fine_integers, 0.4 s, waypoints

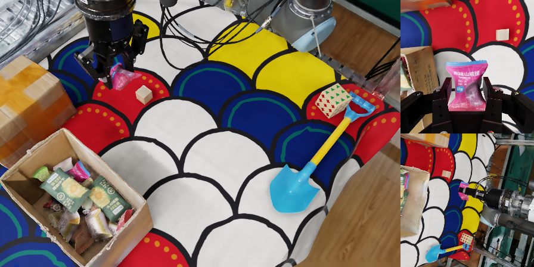R 539 -36 227, 7 0 -100, -99 11 -7, 48. Camera 784 327 744, -41 -28 -87, -62 79 4
53918,-3602,22711,-20547,23052,-772,4843

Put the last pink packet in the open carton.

70024,-792,21805,-20263,22741,-1293,4843
